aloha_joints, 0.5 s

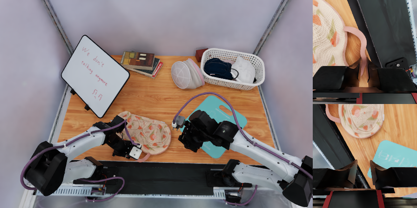R joints 51 57 44 -45 -9 -12, 134 -115 118, 22 51 -83, 91 -41 -1, 44. L joints -32 67 27 -45 37 78, 93 157 18, -26 -55 -79, -92 39 4, 11. Camera -172 12 955, 51 2 -86, 2 -100 -1
[-0.564, 1.163, 0.474, -0.788, 0.644, 1.369, 0.13, 0.888, 1.000, 0.776, -0.781, -0.154, -0.217, 0.52]

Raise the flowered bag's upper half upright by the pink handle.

[-0.574, 1.166, 0.473, -0.761, 0.631, 1.358, 0.00, 0.888, 1.000, 0.776, -0.781, -0.154, -0.217, 0.54]
